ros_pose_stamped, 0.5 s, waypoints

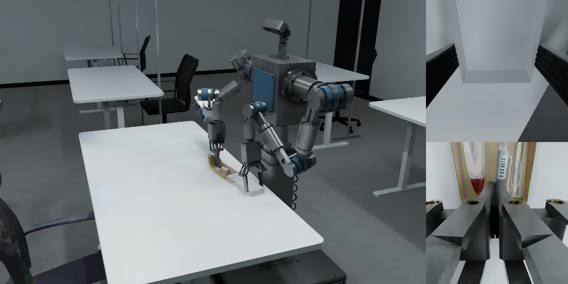R 257 -157 34, 0 0 -100, 98 20 0, 0. L 194 152 20, -4 16 -99, -98 -19 1, 73. Camera 951 1673 861, -32 -88 -34, -94 35 0
right_pose: {position: {x: 0.2569, y: -0.1567, z: 0.0344}, orientation: {x: -0.634, y: -0.773, z: 0.000, w: 0.001}}
right_gripper: {position: 0.0000}
left_pose: {position: {x: 0.1937, y: 0.1517, z: 0.0199}, orientation: {x: -0.768, y: 0.635, z: 0.066, w: 0.050}}
left_gripper: {position: 0.0731}

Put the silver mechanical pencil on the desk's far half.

right_pose: {position: {x: 0.2435, y: -0.1420, z: 0.0346}, orientation: {x: -0.635, y: -0.773, z: 0.002, w: 0.000}}
left_pose: {position: {x: 0.1935, y: 0.1514, z: 0.0200}, orientation: {x: -0.768, y: 0.636, z: 0.066, w: 0.050}}
left_gripper: {position: 0.0649}
